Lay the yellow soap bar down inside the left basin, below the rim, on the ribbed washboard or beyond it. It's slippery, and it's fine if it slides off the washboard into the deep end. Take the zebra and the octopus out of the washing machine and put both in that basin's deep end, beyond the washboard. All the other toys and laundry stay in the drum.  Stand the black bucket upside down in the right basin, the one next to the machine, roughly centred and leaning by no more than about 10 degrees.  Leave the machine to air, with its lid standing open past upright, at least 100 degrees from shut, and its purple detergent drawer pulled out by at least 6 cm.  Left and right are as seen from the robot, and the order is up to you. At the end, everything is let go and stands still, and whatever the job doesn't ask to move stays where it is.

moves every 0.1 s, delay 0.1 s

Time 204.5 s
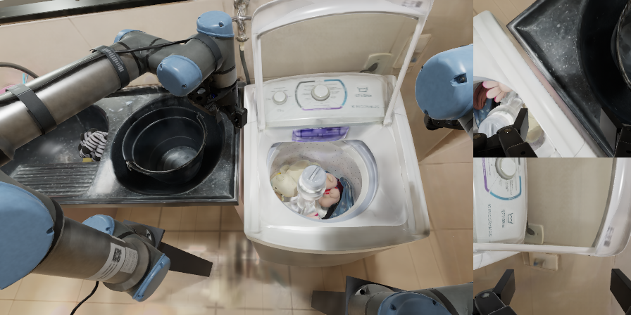C561 R595613353504547588502412547088 L475657359491599487422501563070

L580549480499499503500
L575555477499499503500
L572559477499499503500
L566565474498499503500
L563568474498499504500
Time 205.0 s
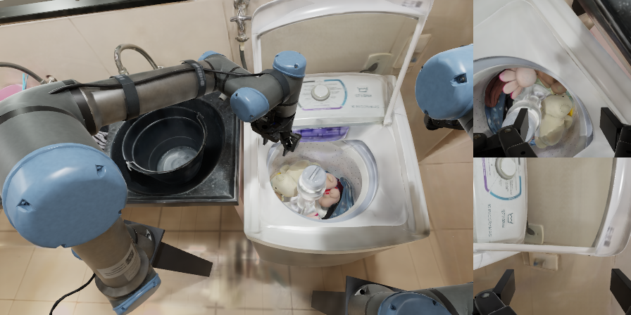C561 R595613353504547588502412547088 L510681349487598486421499561070

L556573471499499504500
L552575470499499504500
L544575469499499504500
L538574469499499504500
L527560474500500504500
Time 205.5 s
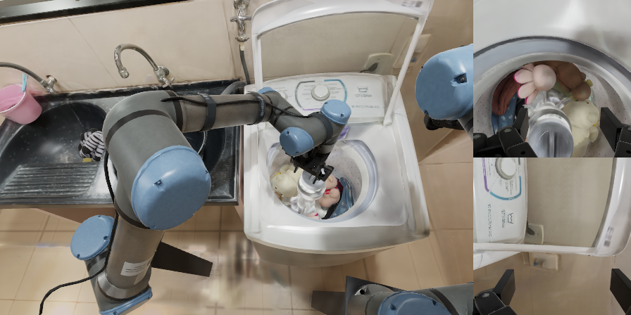C561 R595613353504547588502412547088 L534714337481597483420495560070

L519547479
L509523489
L503510495
hold
hold
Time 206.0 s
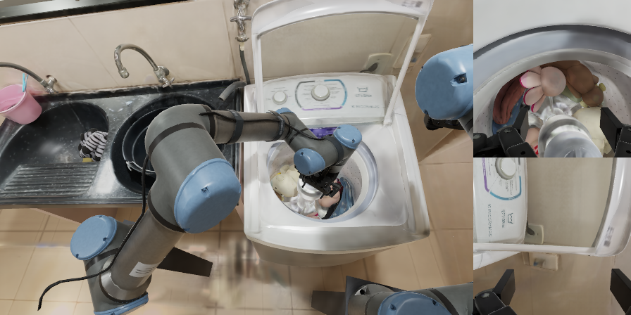C561 R595613353504547588502412547088 L540729330479596483421493560070

L499516502499502503506
L498532504498505505506
L494555506497510508506
L491566505496512509500
L487574501494514510500
L484574497493514509500
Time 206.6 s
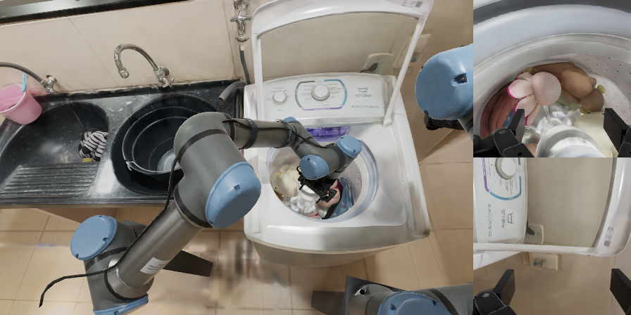C561 R595613353504547588502412547088 L538749332468593483429488570076

L482572490490515507500
L482571486489516506500
L488563482486517502500
L494557480485519499500
L506547476483520494500
